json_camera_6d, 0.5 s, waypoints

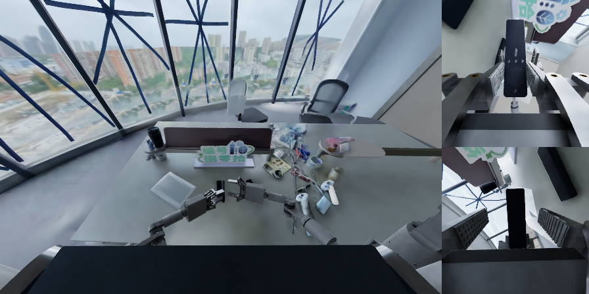R 45 237 726, -94 -10 34, 1 96 30, 77. L 1 263 673, 81 -17 56, 3 -94 -34, 35. Base. Camera 811, 0 -73 -68
{"right": {"position": [0.045, 0.237, 0.726], "rotation": [0.354, -0.279, 0.893, 0.007, 0.955, 0.295], "gripper": 0.077}, "left": {"position": [0.001, 0.263, 0.673], "rotation": [-0.582, -0.297, 0.757, 0.035, -0.939, -0.341], "gripper": 0.035}, "base": [0.000, 0.000, 0.000]}

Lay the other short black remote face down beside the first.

{"right": {"position": [0.043, 0.237, 0.728], "rotation": [0.355, -0.280, 0.892, 0.008, 0.955, 0.297], "gripper": 0.080}, "left": {"position": [0.008, 0.257, 0.674], "rotation": [-0.592, -0.266, 0.760, 0.013, -0.947, -0.321], "gripper": 0.000}, "base": [0.000, 0.000, 0.000]}
